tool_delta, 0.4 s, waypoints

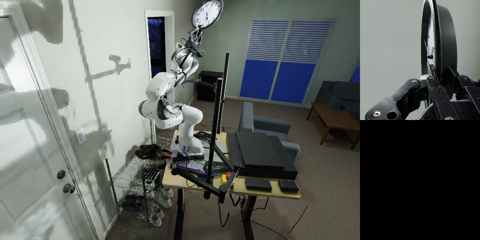R 142 85 1426, 49 -79 36, 59 61 54, 21. Camera 1012, 0 50 87, 100 -1 0

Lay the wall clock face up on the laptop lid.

R639593519480522470479
